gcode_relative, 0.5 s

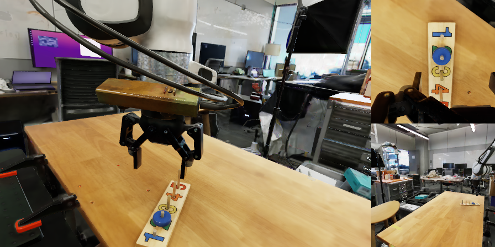R 345 -224 125, -1 0 -100, -54 84 0, 83. Camera 124 -507 340, 67 68 -31, 73 -68 8

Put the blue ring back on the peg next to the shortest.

G91 G1 X-0.4 Y0.0 Z-0.2 A0.0 B0.0 C0.0 S83.7
